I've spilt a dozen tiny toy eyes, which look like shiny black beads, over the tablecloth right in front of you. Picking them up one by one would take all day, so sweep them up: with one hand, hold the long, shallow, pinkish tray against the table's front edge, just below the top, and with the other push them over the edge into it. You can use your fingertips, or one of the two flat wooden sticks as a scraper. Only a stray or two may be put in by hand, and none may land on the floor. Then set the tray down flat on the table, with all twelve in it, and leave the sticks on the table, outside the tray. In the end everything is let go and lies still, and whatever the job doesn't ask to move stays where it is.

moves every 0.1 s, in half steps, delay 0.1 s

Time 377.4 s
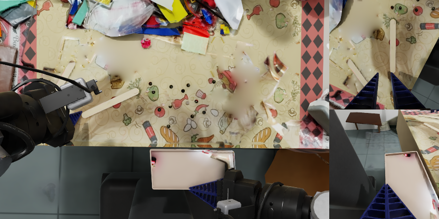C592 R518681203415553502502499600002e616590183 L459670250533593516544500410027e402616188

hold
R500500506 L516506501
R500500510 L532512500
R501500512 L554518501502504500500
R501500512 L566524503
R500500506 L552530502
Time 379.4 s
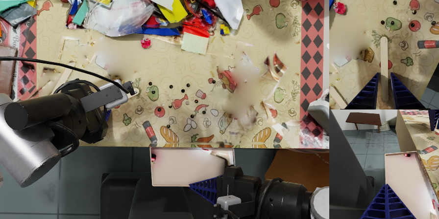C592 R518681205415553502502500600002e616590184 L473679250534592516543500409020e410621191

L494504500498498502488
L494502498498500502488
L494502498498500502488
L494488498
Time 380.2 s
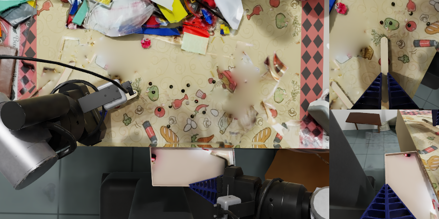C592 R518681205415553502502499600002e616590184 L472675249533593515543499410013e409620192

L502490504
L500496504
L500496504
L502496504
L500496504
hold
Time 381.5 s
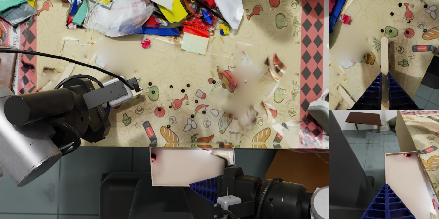C592 R518681205415553502502499600002e616590184 L476672252534593514539500408013e412620198

L594496540500526500490e560486585
L600500543500528500490e568478587
L602506545500530502490
L604510543500530502490
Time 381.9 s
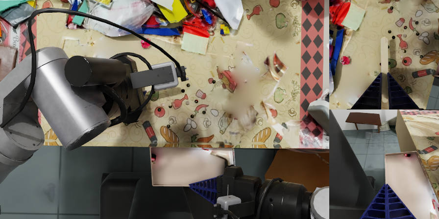C592 R518681205415553502502499600002e616590184 L496671260537593508520500402013e425617213

L592514542498526500490
L582518538498522500490
L555516527500514502490
L539510516500510502490e535468530
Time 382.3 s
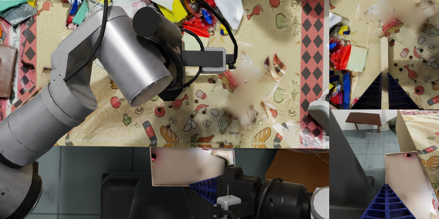C592 R518681205415553502502499600002e616590184 L515673269538593501502500400013e442611225

L516508507e513478521
L500504504
L496504500
hold
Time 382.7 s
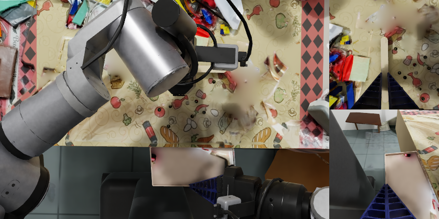C592 R518681205415553502502499600002e616590184 L518674270537593499499500400013e446608228

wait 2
L500512498
L500520498
L498524498
L498526498
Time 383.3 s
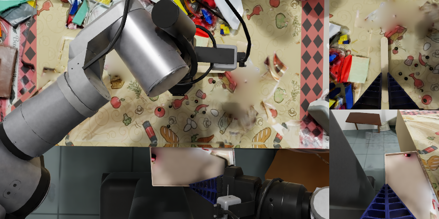C592 R518681205415553502502499600002e616590184 L518676270537593500499500400013e446608228

L499516482e488496503
L500508468e476500501
L498504448
L499502430
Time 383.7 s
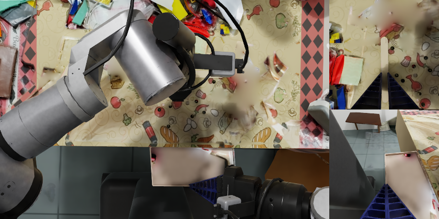C592 R518681205415553502502499600002e616590184 L518679266537593500499500400013e443609227

L500502416
L502502410
L502502406
L500502406
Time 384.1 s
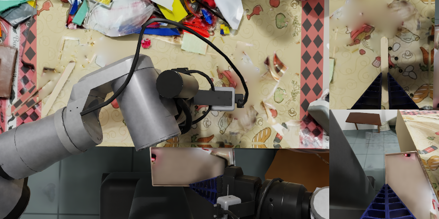C592 R518681205415553502502499600002e616590184 L518679250537593500499500400013e437614221

L500502408e477518473
L500502408e481516475
L500502410
L500502408
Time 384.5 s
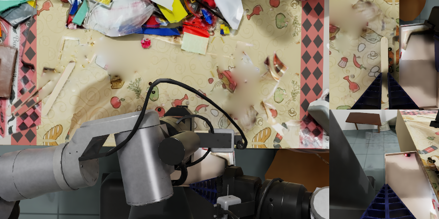C592 R518681205415553502502499600002e616590184 L518679235537593500499500400013e433618216

L499490438
L498476468
R488500499 L498472508
R474500495 L496474532
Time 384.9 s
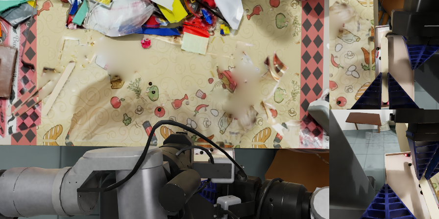C592 R518682205415553502502499600002e616590185 L518676222537593499498499400013e432620212

R452498496 L483486567
R438498497 L472496591
R446496499 L467500606
R460498498 L469500606
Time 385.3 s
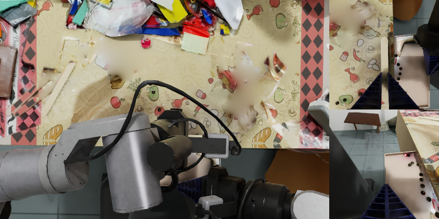C592 R509682205415553502502499600002e613593190 L514674235537593498497499400013e430616217

R476500501 L469502606
R482498505 L467502606
R492500502 L469502602
R496500498 L470500595
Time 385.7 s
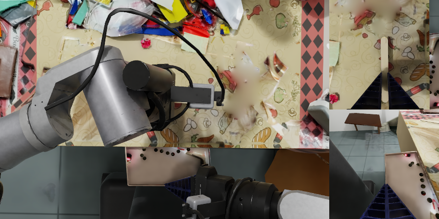C592 R504682205415553501501500600002e611595195 L508674254537593499497500400013e428611223

L477500569
L486500545
L497500520
L500498508
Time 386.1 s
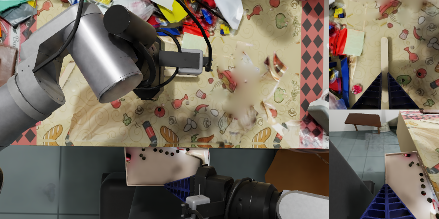C592 R504682205415553502502500600002e611595196 L503675269537593499498500400013e430606227

hold
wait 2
L502508500
L504516500
L500524498
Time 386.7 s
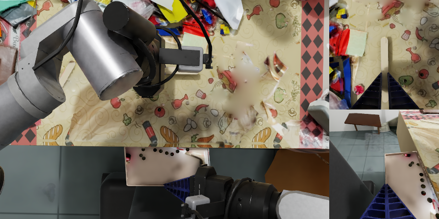C592 R504682205415553502502500600002e611595196 L504675269537593500499500400013e431606228

L498526498
L497518484
L499508470
L500502450
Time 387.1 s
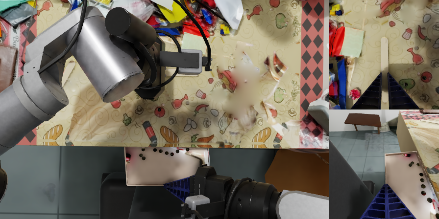C592 R504682205415553502502499600002e611595196 L504678268537593500499500400013e430608226

L499502438
L498502422
L498502414
L500502408
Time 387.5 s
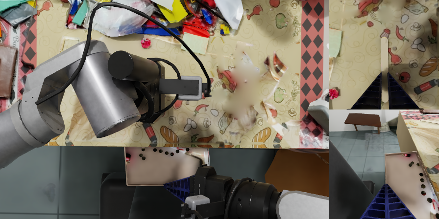C592 R504682205415553502502499600002e611595196 L504678255537593500499500400013e425612221

L502502408
L500502408
L500502408e488528451
L500500408e490528448
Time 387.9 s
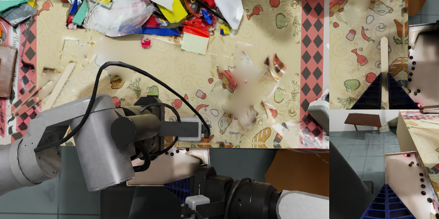C592 R504682205415553502502499600002e611595196 L504678237537593500499500400013e421616213

L502500406
L501488438
L500476468
L500474508
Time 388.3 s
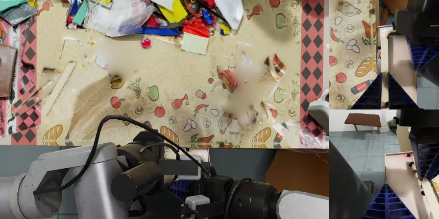C592 R504682205415553502502499600002e611595196 L504677222537593499499500400013e419619206

L499474530
L497486564
L494498588
L493502604
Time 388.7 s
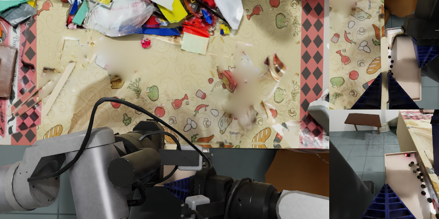C592 R504682205415553502502499600002e611595196 L504673230537593499498499400013e420617211

L493502604
L493502606
L493504606
L495502600
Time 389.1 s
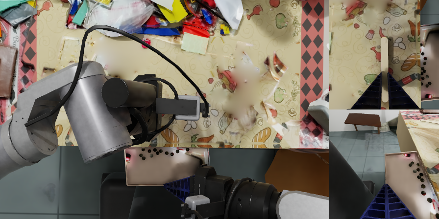C592 R504682205415553502502499600002e611595196 L502674251537593499497500400013e423612219

L494502592
L495502566
L494502544
L499500518
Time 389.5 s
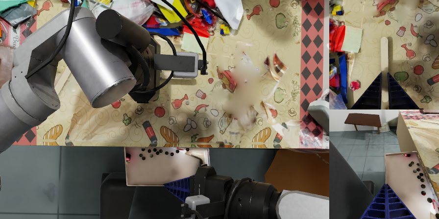C592 R504682205415553502502499600002e611595196 L502674267537593499498500400013e428608225

L500500506
hold
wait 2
R500492496 L500510500
R500484492 L500518500
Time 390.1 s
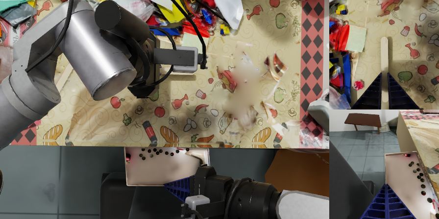C592 R504682205415553502502499600002e611595196 L501674269537593499499500400013e429607226

R502472494 L498524498
R502464496 L498526498
R501468518 L498518498498500502516
R500476536 L496508496498500502516
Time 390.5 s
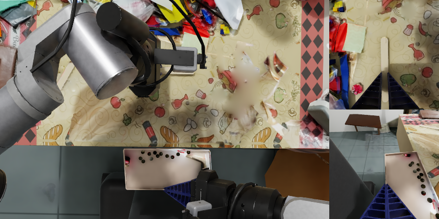C592 R504676204415553502502499600002e612591198 L502677270537593500499500400013e430608226

R501488560 L498502498500502500513
R501496570
R502502584 L498484498500500500508
R500500584 L498466498500500500507
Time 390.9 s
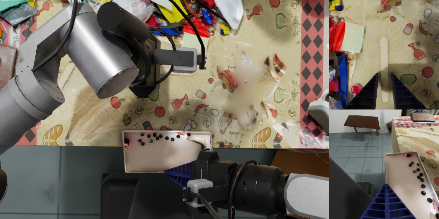C592 R504673214415553501501500600002e611588204 L502678269537593499498500400028e431608226

R502500580 L484436501500500500509
R502502580 L466416500502500500506
R501514558 L454412502
R502522536 L450418496
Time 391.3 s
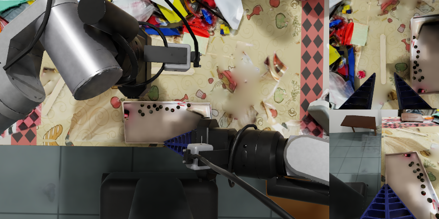C592 R504674231415553501501499600002e607588210 L496665268537593499499499400040e425605227

R503522512 L462440500
R502518504 L474458499
R500510500 L488480499
L496494502
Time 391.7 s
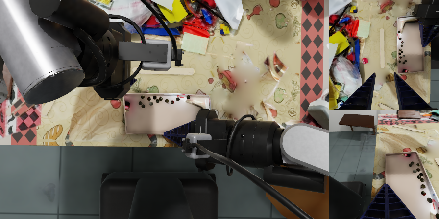C592 R504678234415553502501499600002e606591210 L489654268537593499499500400040e418601227

hold
hold
R502502500498500498518
R502500500498500498518
R502500502500500500513
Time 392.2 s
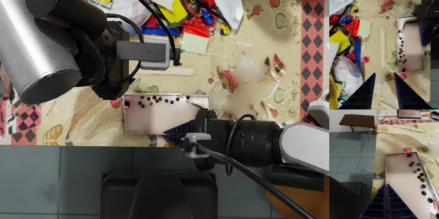C592 R503678234415553501501500600012e605591210 L489654268537593499499500400040e418600227

hold
hold
hold
hold
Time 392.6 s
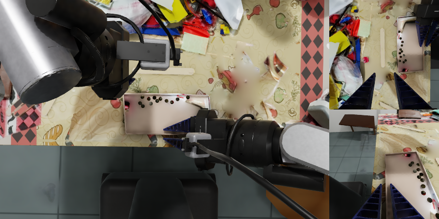C592 R504678234415553501501500600019e606591210 L489654268537593499498500400040e418600227

R506484500500500500507
R512466499500500500507
R538446502500498500512
R564436505500498500508
R581442512502500500509
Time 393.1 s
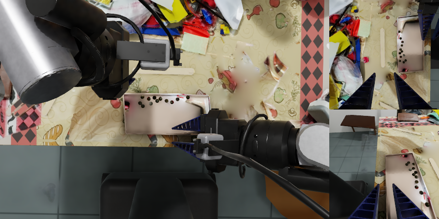C592 R510670235415553501501500600031e610584208 L489654268537593499498500400040e418600227

R580450508500500502505
R562466507500500502505
R542478508
R518488501
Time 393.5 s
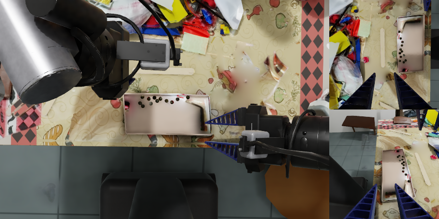C592 R525661237415553501501500600038e617574201 L489654268537593499498500400040e418600227

R504496502
hold
hold
R498498498
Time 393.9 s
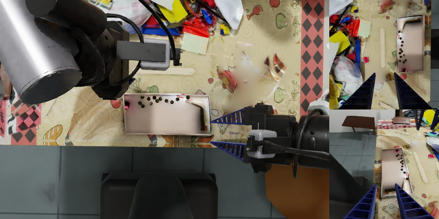C592 R527661237415553501501500600039e617573200 L489654268537593499498500400040e418600227

R498498498
hold
hold
hold
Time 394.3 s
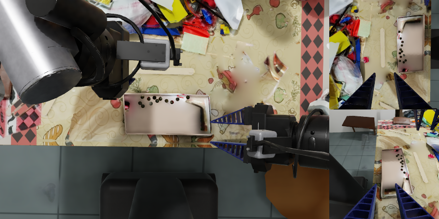C592 R527661237415553501501500600039e617573200 L489654268537593499498500400040e418600227

hold
hold
hold
hold
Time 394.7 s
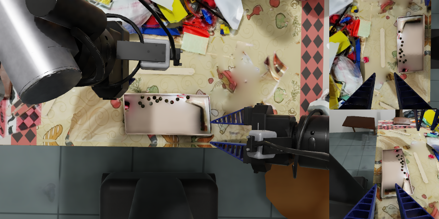C592 R526660237415553501501500600039e617573200 L489654268537593499498500400040e418600227

hold
hold
hold
hold
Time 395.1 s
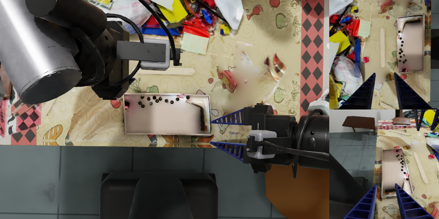C592 R526660237415553501501500600039e617573200 L489654268537593499498500400040e418600227

done
